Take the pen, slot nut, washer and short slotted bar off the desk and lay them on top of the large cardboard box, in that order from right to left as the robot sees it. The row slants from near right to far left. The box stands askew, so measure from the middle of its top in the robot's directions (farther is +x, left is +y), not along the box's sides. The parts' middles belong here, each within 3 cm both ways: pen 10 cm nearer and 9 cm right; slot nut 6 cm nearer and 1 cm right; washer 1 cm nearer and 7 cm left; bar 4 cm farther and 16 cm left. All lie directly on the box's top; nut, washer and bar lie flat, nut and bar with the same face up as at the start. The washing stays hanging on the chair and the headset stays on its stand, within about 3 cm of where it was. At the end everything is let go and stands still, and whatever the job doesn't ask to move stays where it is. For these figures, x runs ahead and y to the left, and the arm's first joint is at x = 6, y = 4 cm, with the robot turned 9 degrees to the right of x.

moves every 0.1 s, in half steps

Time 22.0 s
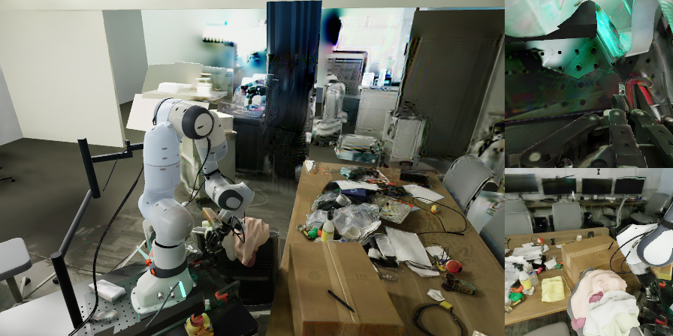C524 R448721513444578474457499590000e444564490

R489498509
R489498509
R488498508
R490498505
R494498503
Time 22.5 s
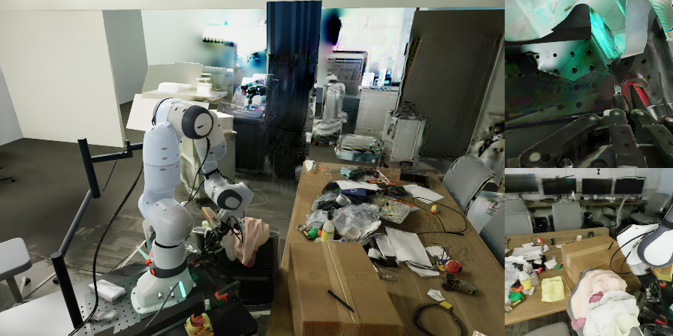C524 R447721514443578475459500591000e444564490

hold
hold
hold
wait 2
R486518495
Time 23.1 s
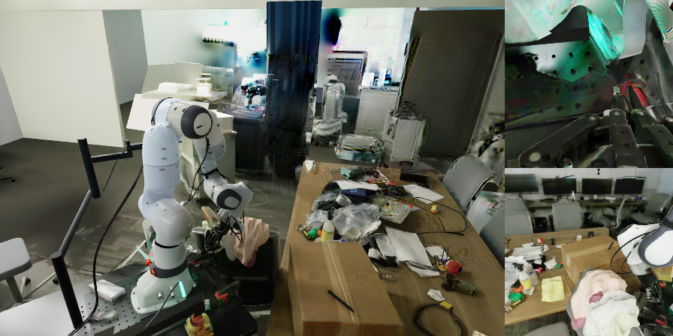C524 R446721514444579475460500592000e443564490

R474532492
R466542490
R463544490
R469542493
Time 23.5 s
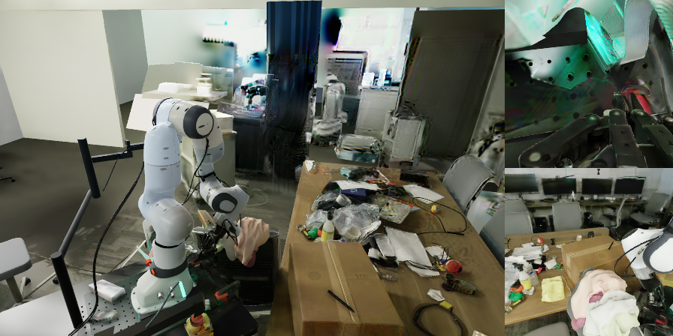C524 R442725513444580476461501592000e444564492

R473538497500494503500
R477534498502494504500
R483526501502494504500
R487524502502494504500
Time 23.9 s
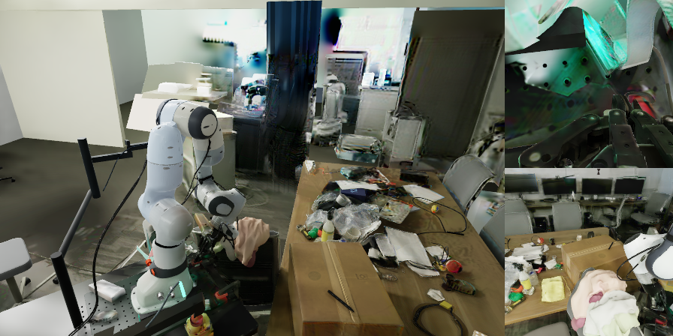C524 R440728512445580475461501592000e446566495

R490524502502494504500
R492524503502496504500
R492524503502496504500
R494522503500496506500
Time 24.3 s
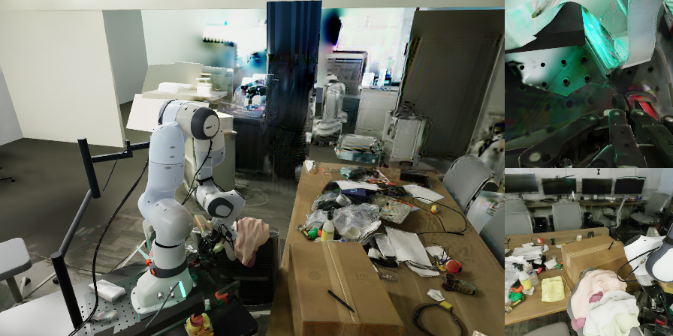C524 R439729512445580476461502592000e447567496

R494522503500494506500
R496520504502494504500
R496518507502494504500
R496516507502494504500
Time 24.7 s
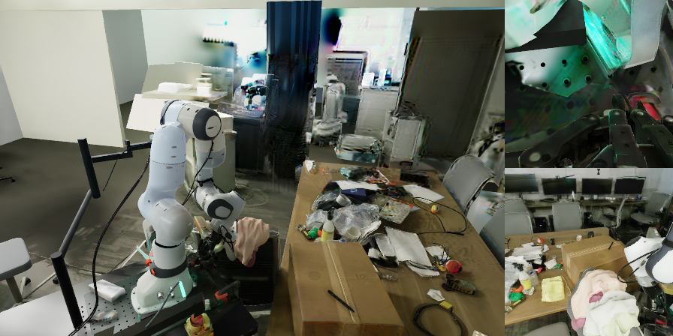C524 R439731511445580475461502592000e449567497

R497514509503494506500
R497512509503496506500
R497512509502496504500
R499510507
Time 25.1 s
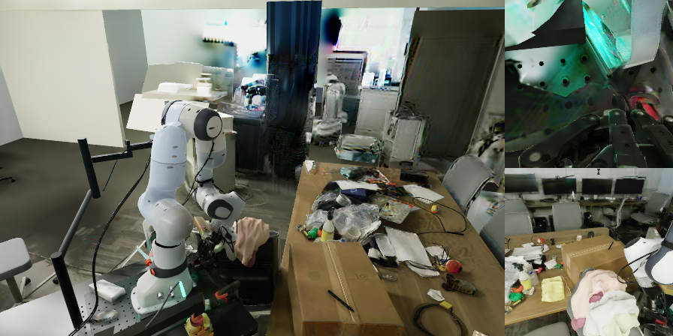C524 R439731512444579475460501592000e449568498

R500508506
R500506503
hold
hold
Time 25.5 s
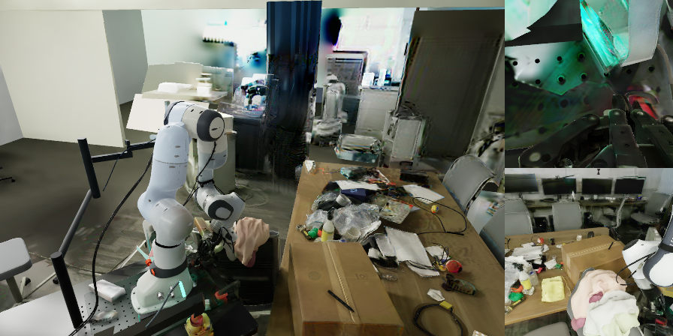C524 R438733513444579475459500591000e451569500

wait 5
R505498491
R508498486
R512498478
R515498473
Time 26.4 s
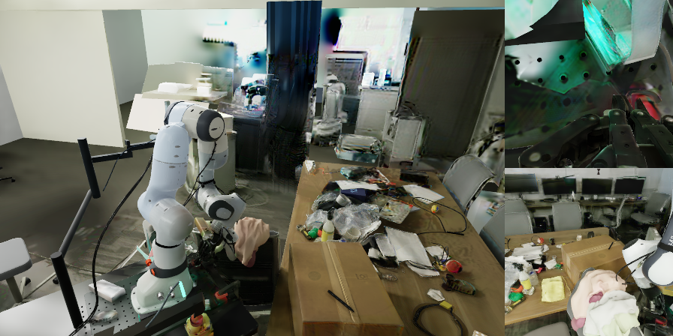C524 R439733512443579475460500592000e451569499

R514496467
R513496463
R510496466
R506496470
